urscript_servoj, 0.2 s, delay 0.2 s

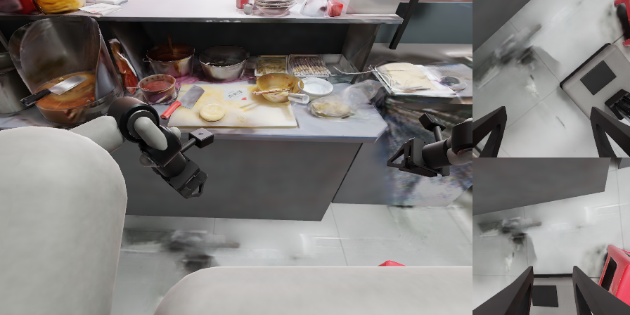R joints 3 35 33 -114 79 90 19, 479 -366 174, 48 24 -84, -11 -94 -33, 35. L joints -20 64 -26 -136 69 77 11, 415 179 177, 21 -19 -96, -67 -74 0, 75. Torso joints 683. Base. Camera 62 61 633, 70 0 -72, 0 -100 0
servoj([0.0548, 0.6109, 0.5723, -1.9820, 1.3798, 1.5631, 0.3376]) # right
rq_move(155) # right
servoj([-0.3517, 1.1191, -0.4550, -2.3681, 1.2113, 1.3407, 0.1924]) # left
rq_move(41) # left
set_torso([0.683])
set_base([0.000, 0.000, 0.0000])

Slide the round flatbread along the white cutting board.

rq_move(153) # right
rq_move(42) # left
set_base([0.020, 0.000, 0.0000])
